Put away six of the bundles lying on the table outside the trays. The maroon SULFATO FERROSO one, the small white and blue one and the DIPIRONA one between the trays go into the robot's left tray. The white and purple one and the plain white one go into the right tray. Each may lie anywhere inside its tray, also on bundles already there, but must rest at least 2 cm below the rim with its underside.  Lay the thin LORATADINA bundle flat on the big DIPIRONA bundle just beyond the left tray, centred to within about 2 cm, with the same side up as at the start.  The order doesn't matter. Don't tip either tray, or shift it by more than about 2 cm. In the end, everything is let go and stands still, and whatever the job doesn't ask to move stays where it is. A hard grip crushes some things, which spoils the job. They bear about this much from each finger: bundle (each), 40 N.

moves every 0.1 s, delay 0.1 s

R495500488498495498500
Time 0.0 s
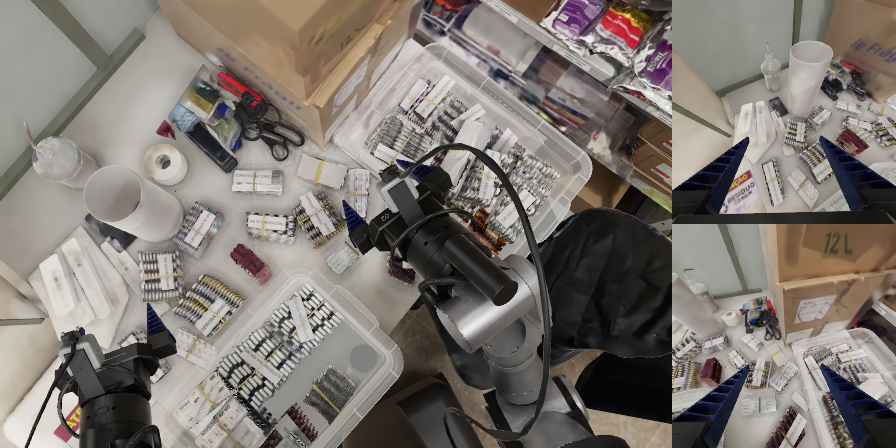C582 R513724298450556566579499561104e574721212 L417727245471557576594501535104e459723146

R490499476495489496500
R486499467492477490500e522487542
R486500464489468486500e525477562
R491510472490466482500
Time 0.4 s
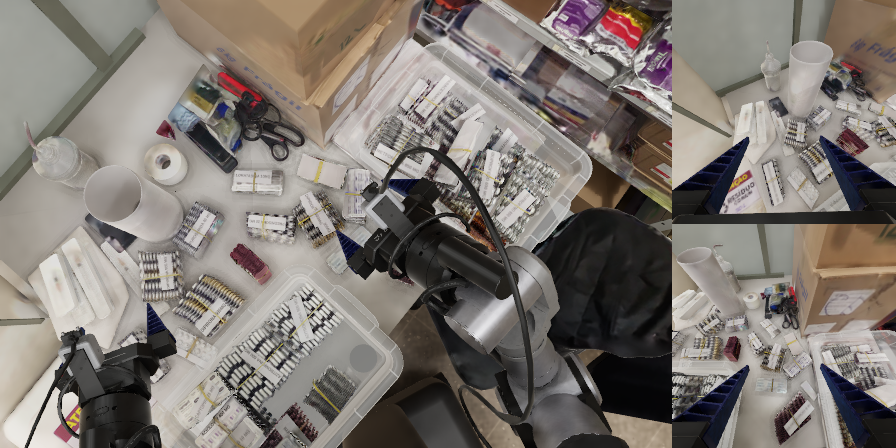C582 R509725286442567545561500579104e578718221 L417727245471557576594501535104e459723146

R493517479492466481500
R495525484493466480480e504469547
R496528488495466479480e502465545
R500533493499466478467
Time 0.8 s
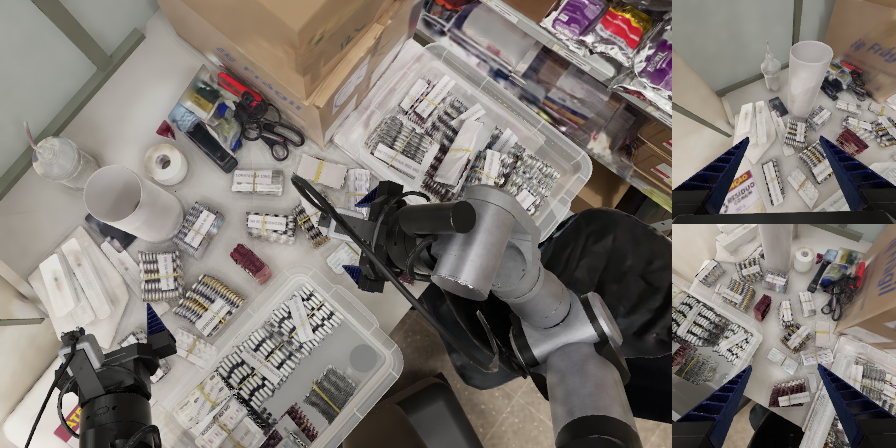C582 R505732277450586508514499599091e579707241 L417727245471557576594501535104e459723146

R500534493501466478477
R501540494503467479479
R500544496505466480490e480477521
R500541497503479487494e491483514
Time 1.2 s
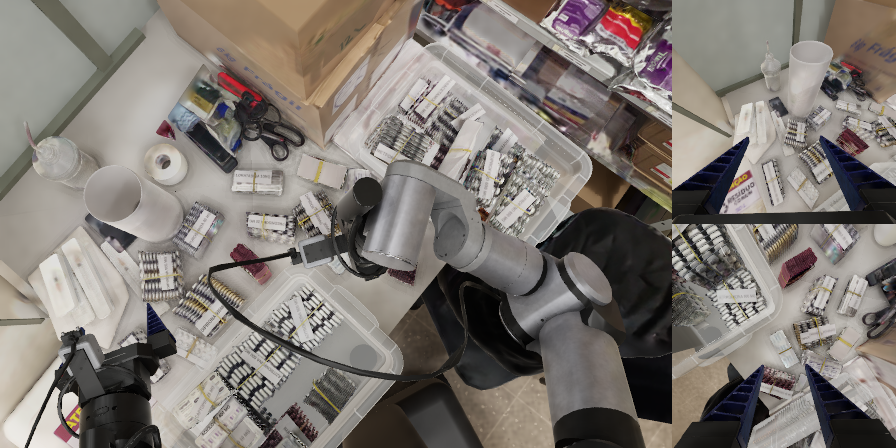C582 R505748274478597493463499593058e573698252 L417727245471557576594501535104e459723146

R503534501503492494500
R503520500501498498500
R502507498
hold
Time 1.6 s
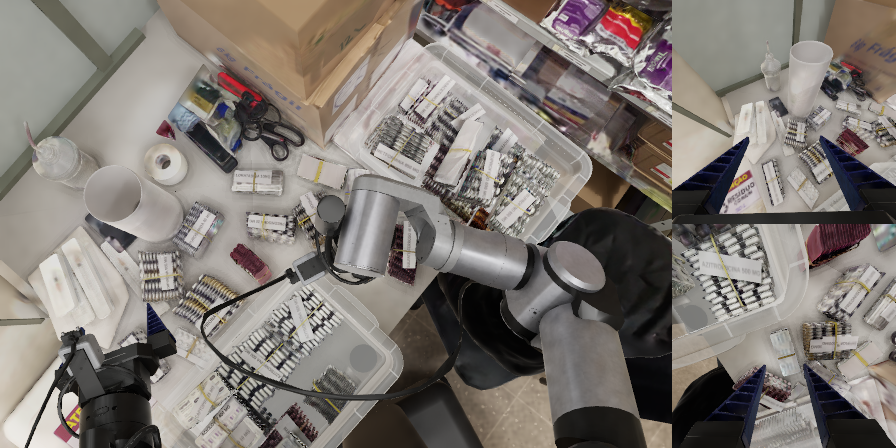C582 R505759274487599494452499587055e571696254 L417727245471557576594501535104e459723146

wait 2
R499511499
R499521498
R502528497
R502528498e502500500
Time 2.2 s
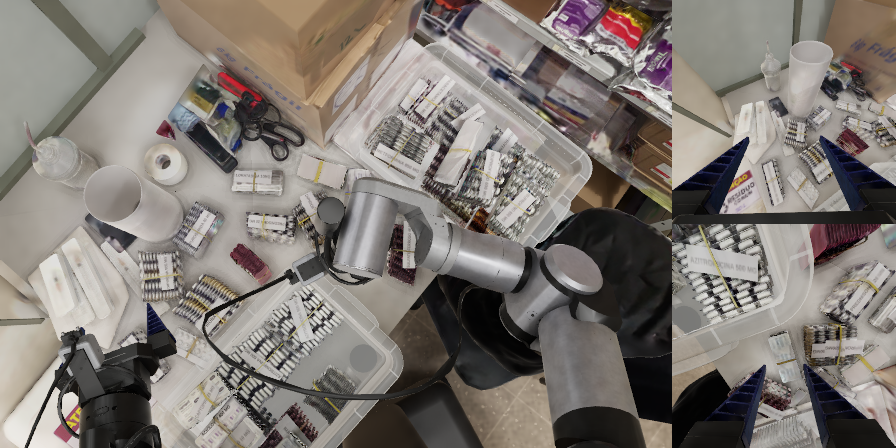C582 R505764274487599494451499587055e571697253 L417727245471557576594501535104e459723146

R502523499e501497502
R503516502
R501511501
R500510499
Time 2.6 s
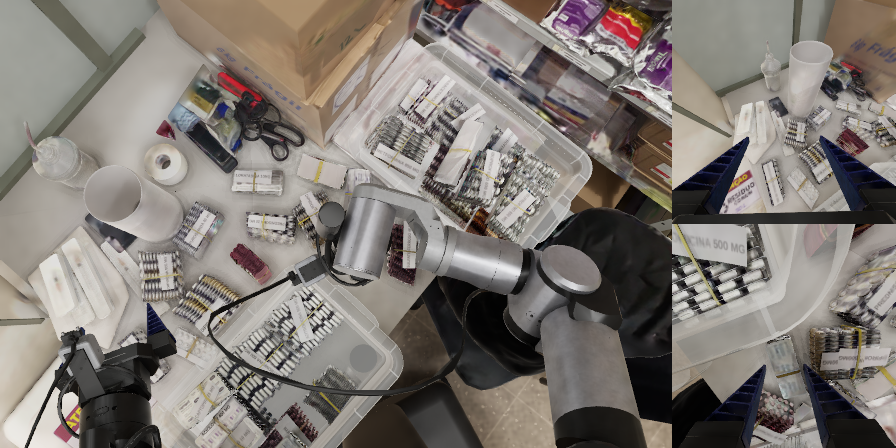C582 R505772273487599493452499587055e571697253 L417727245471557576594501535104e459723146

R501507499
R501503500
R501501500500500499460
R501501500500500499460
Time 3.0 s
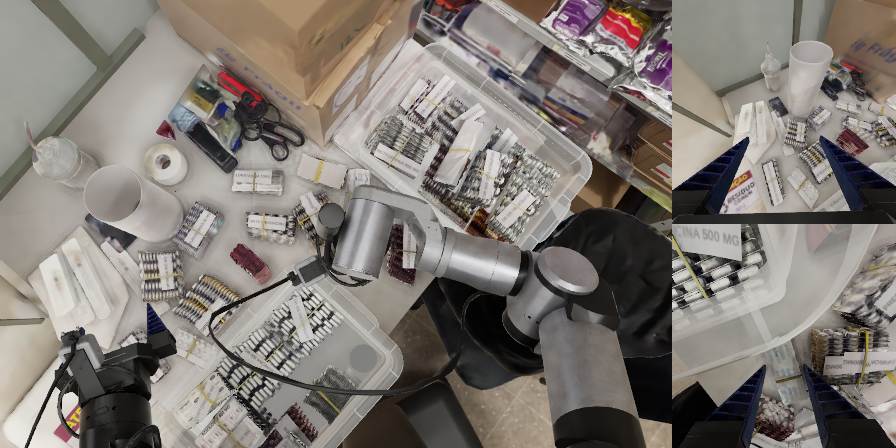C582 R505774273487599493452500588042e571698252 L417727245471557576594501535104e459723146

R500500500500500500460
R500500500500500500466
R500500500500500500466
R501500500500500500466
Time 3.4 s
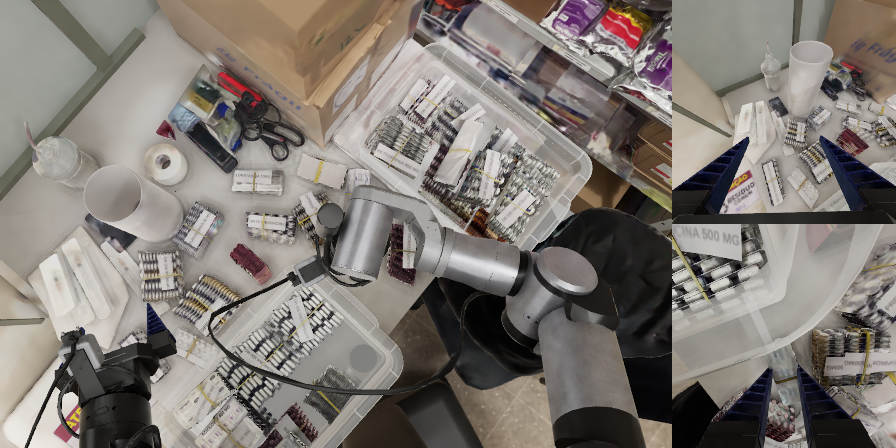C582 R505774273487599493452500587034e571698253 L417727245471557576594501535104e459723146

R501492501
R502484501
R502467503
R503454503
R503441506
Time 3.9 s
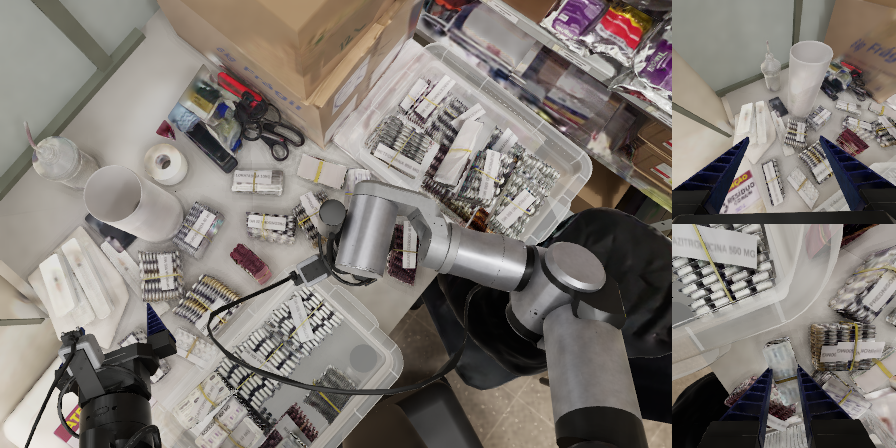C582 R507763273488599492452501588034e573693256 L417727245471557576594501535104e459723146

R504434505e508464522
R502433503502501501490e506459522
R503437500502501500490
R496457481501501500490
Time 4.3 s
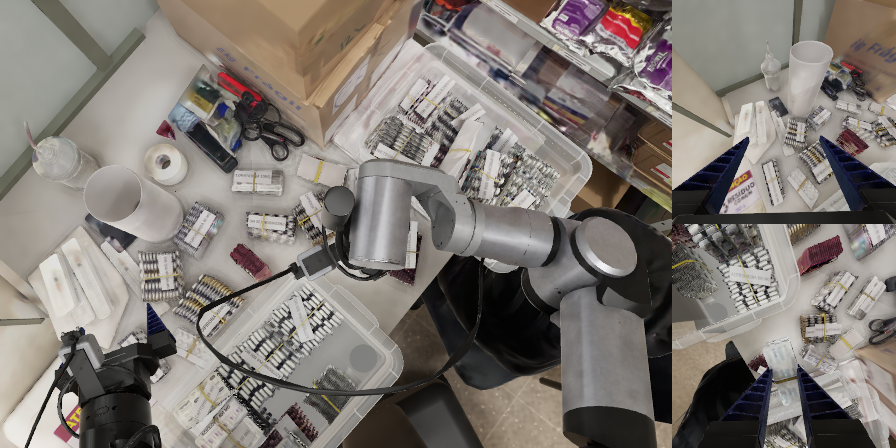C582 R509737273488599493453501588034e574682262 L417727245471557576594501535104e459723146

R490473469
R484489449500500501490e488491504
R480496440500502501490e482492504
R481500436
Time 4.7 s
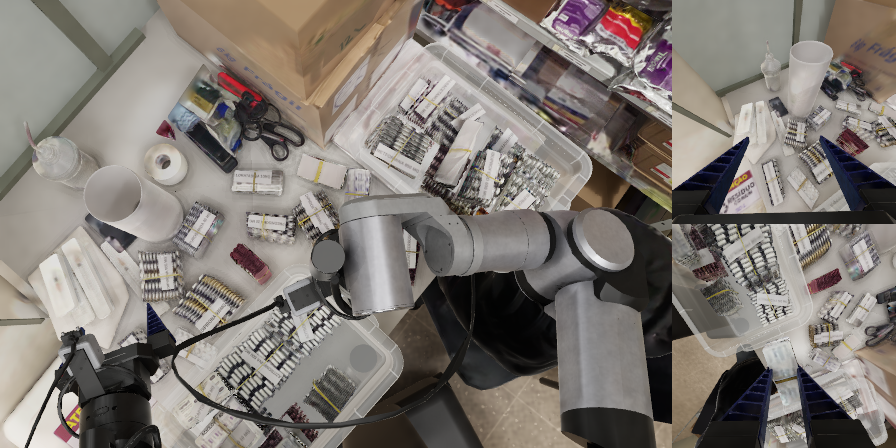C582 R504730258487599494457500590034e570679264 L417727245471557576594501535104e459723146

R480500434500500500490
R480500436
R480500436501501500490e453493493
R482510440e456492491
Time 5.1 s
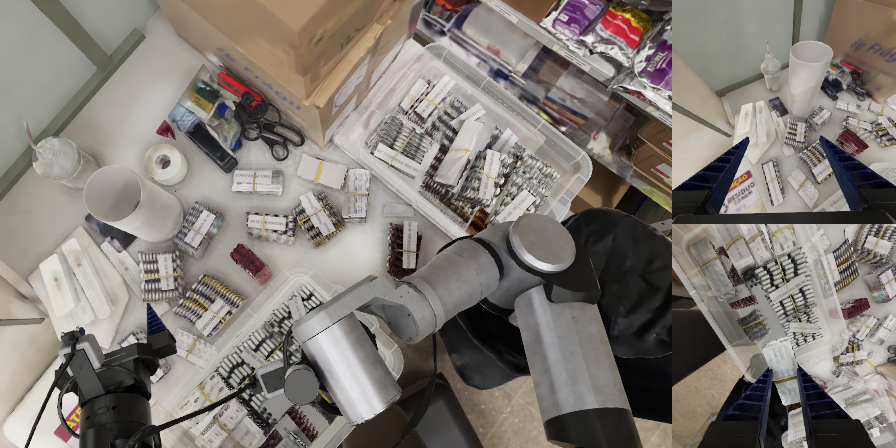C582 R495730228487599494461500592034e553681261 L417727245471557576594501535104e459723146

R484521445501499500490
R490540462
R495553477500500499490e494514490
R502551490e502508497
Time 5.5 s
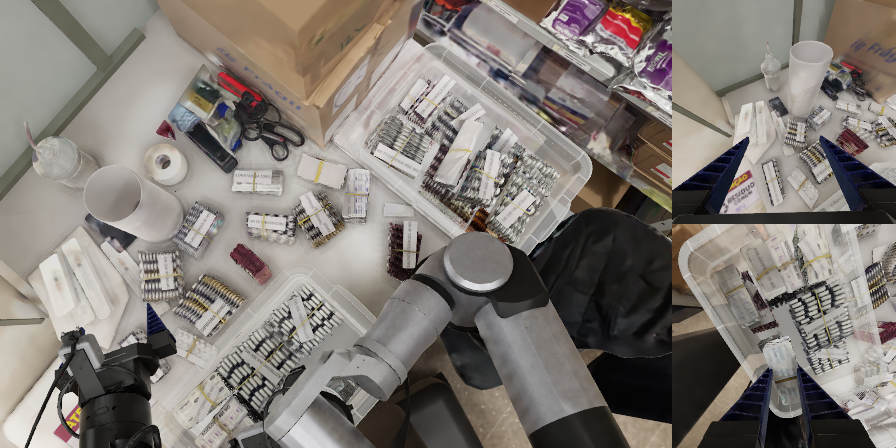C582 R490745211486599495461499592034e542683256 L417727245471557576594501535104e459723146

R502542498
R502530501
R503522499
R501515499e501499501
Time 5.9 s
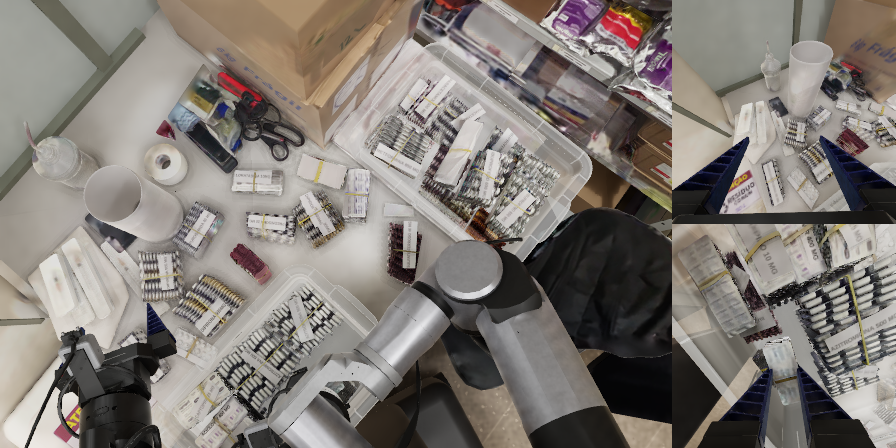C582 R490758211487599495461499592034e543686255 L417727245471557576594501535104e459723146

R500512499e500497502
R500507502500500500518
R500503501500501500518
R501501501500501500516
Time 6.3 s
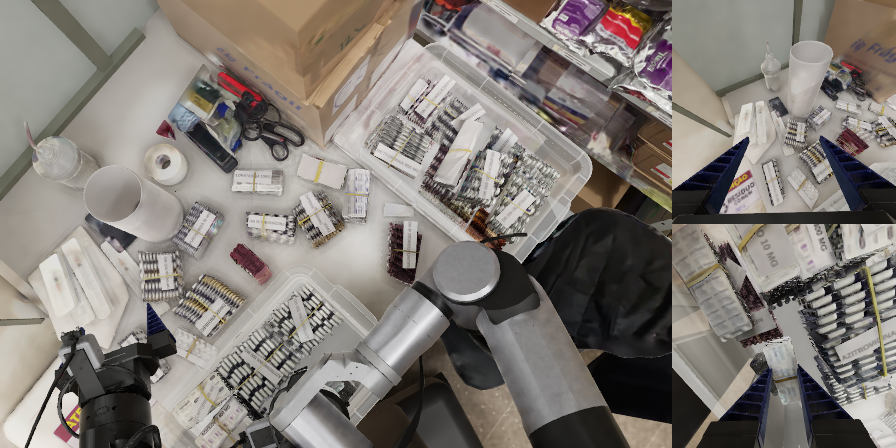C582 R490761211487599495461500592042e544686255 L417727245471557576594501535104e459723146

hold
hold
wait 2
R502489501
R503477502
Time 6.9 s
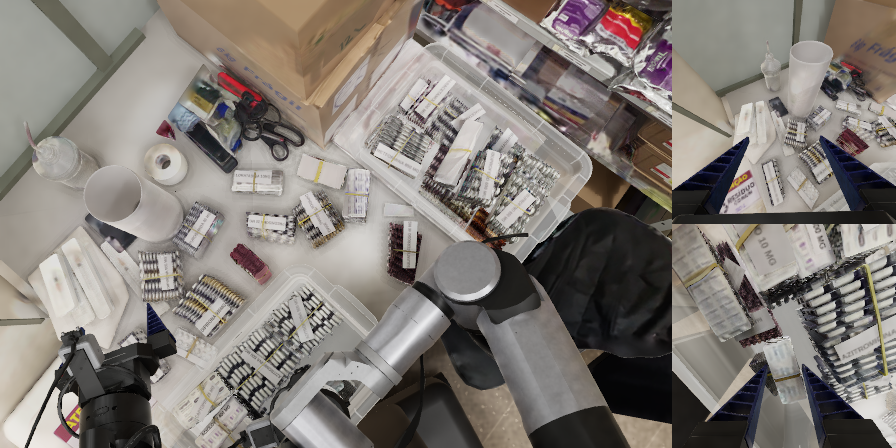C582 R491761211487599495461500592051e544686255 L417727245471557576594501535104e459723146

R506461511500511501500
R513452519500522501500
R519458531501529501500e524470521
R523467539501534501500e534467522
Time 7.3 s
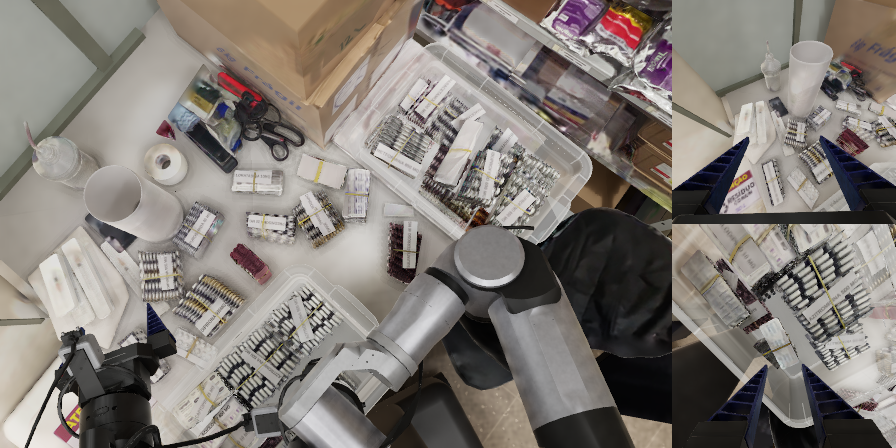C582 R496746217487599497484501599051e549680260 L417727245471557576594501535104e459723146

R525479544501536501500
R525487542500536501500
R526494539500536500506
R524497538500536500506e539483504
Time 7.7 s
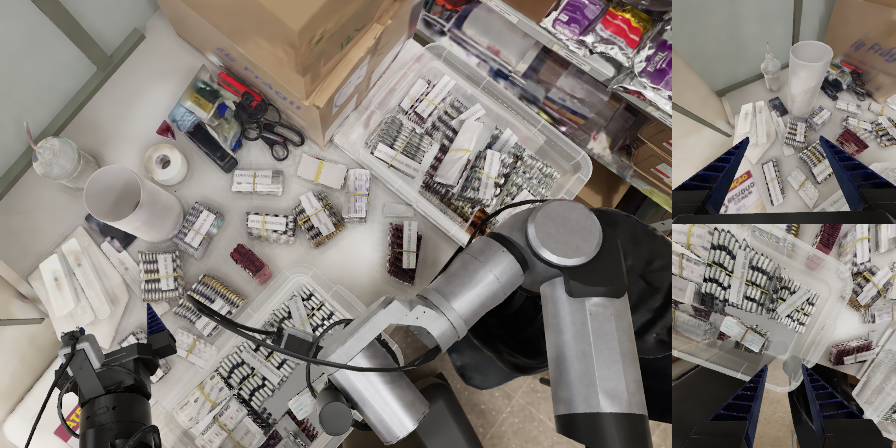C582 R508738236488599506543500590053e567670266 L417727245471557576594501535104e459723146

R525499538500536500510e538481502
R525499541501537500507
R525502540500537500510
R525504541500537500507
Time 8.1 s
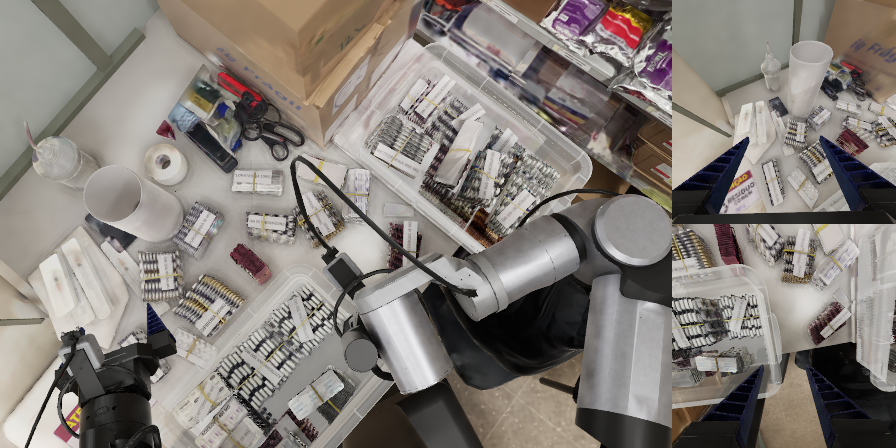C582 R517738251492599512580499561063e580666266 L417727245471557576594501535104e459723146

R527510542500537500506
R527516543500537501500
R524530538500534500500
R521541532500530500500
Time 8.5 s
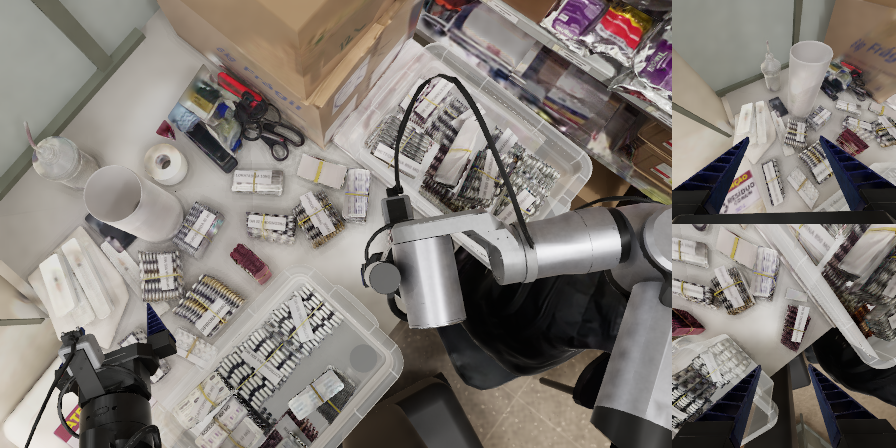C582 R528744268498599515599500512069e591665264 L417727245471557576594501535104e459723146

R513539516499518500500
R506532506499509500500
R500517500499503500500
R501506499
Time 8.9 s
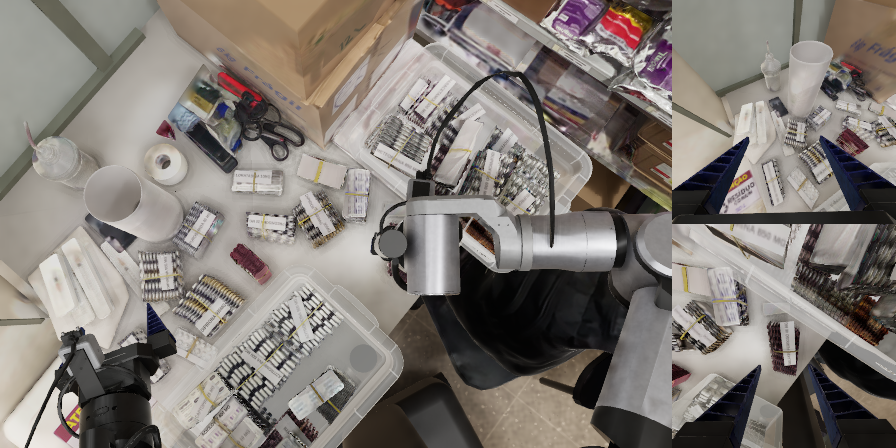C582 R532757274502599514599500488069e593671262 L417727245471557576594501535104e459723146

hold
hold
R499510500
R500520500500498500500
R501526499
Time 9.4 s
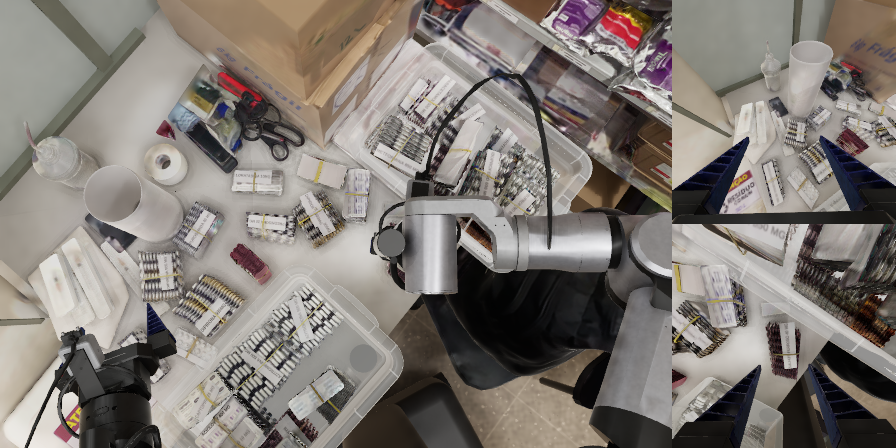C582 R532760275502599514599500489069e593673261 L417727245471557576594501535104e459723146

R501526499
R501521499
R501516499
R500512500
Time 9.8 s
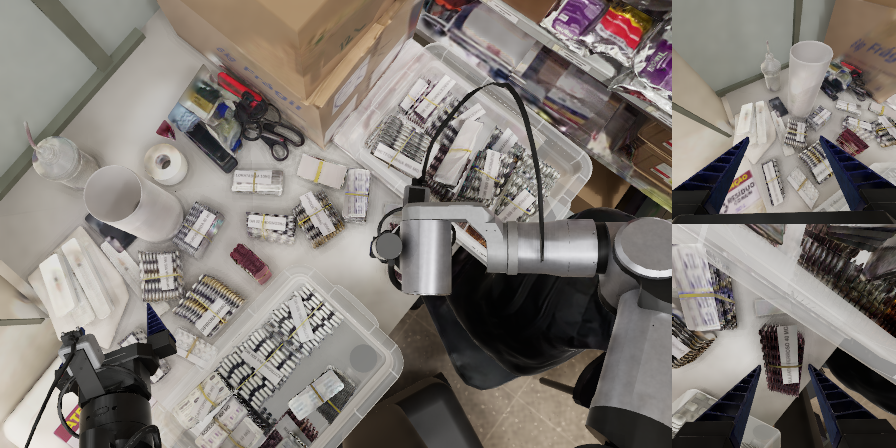C582 R532769274502599514599500489069e592677260 L417727245471557576594501535104e459723146

R500510499
R500506500
R500502500
R500501500500500500460
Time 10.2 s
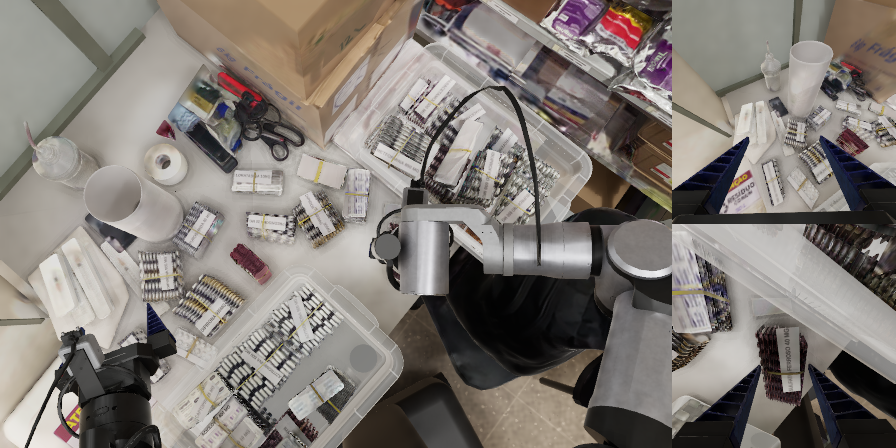C582 R532773274502599514599500489069e591679260 L417727245471557576594501535104e459723146

R500501500500500500460
R500501500500500500460
R500501499500500500460
R500501499500500500460
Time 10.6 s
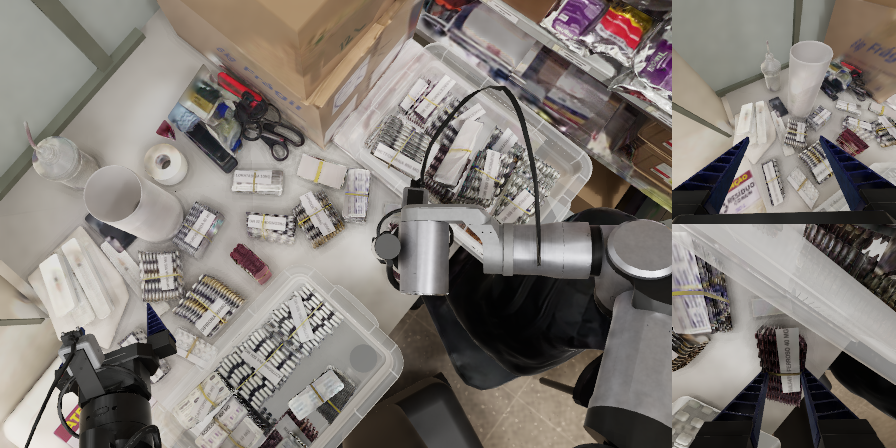C582 R532773274502599514599500489044e591679260 L417727245471557576594501535104e459723146

R500500500500500500460
R500492499
R500484498
R498466498
